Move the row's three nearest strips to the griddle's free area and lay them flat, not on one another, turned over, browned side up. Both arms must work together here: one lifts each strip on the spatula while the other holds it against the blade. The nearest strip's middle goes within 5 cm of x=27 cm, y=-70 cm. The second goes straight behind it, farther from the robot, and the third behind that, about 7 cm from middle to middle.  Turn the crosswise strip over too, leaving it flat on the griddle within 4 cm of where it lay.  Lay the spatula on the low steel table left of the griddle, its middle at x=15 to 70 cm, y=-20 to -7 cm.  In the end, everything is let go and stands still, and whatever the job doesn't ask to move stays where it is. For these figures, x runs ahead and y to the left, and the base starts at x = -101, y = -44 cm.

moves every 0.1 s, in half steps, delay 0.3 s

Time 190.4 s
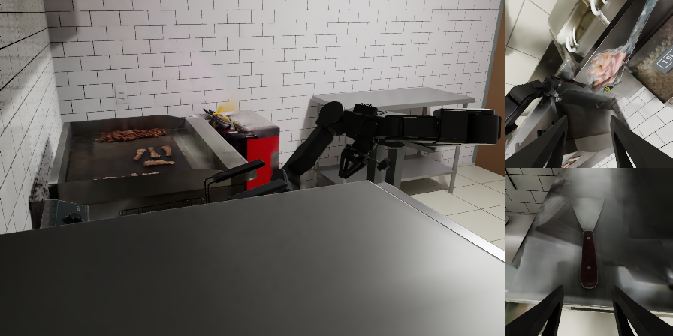C520 R499736623423554466459500591049e533677703 L575629581449585485456460419044e676579579

hold
hold
hold
hold
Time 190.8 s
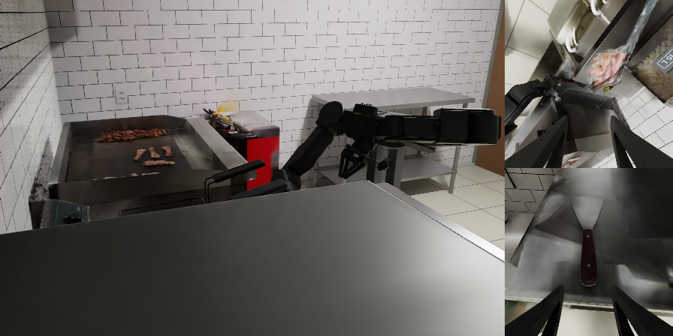C520 R499737623423554466459500591049e534678703 L575629581449585485456460419044e676579579

hold
hold
hold
hold
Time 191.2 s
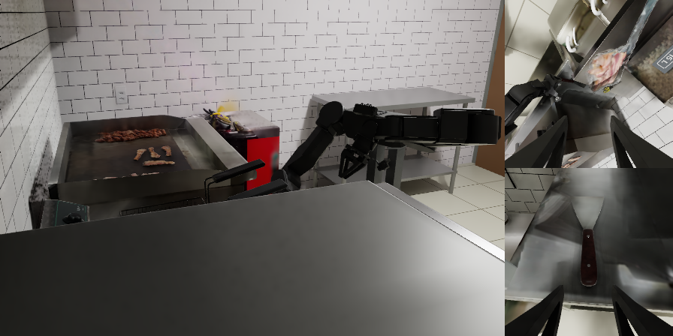C520 R499737623423554466459500591049e534678703 L575629581449585485456460419044e676579579

hold
hold
hold
hold
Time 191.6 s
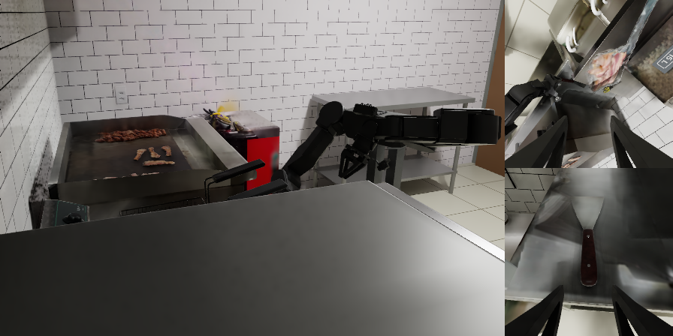C520 R499737623423554466459500591049e534678703 L575629581449585485456460419044e676579579

done
